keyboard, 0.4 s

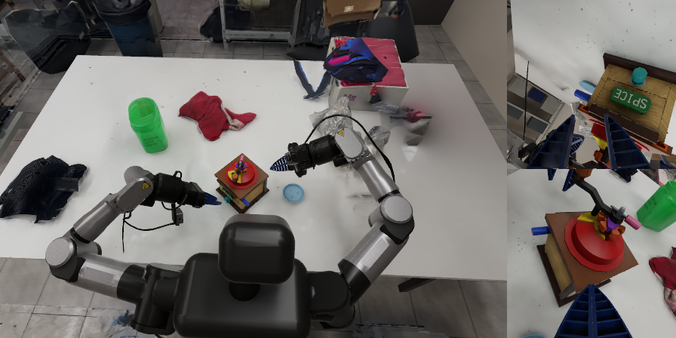R 73 874 584, -82 57 2, -27 -42 87, 0. L -135 903 467, 76 64 11, -51 48 71, 33. Camera 1051, 0 83 55, 100 0 0

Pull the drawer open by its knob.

R> f1 L> a2 f21 w9 k4 l1
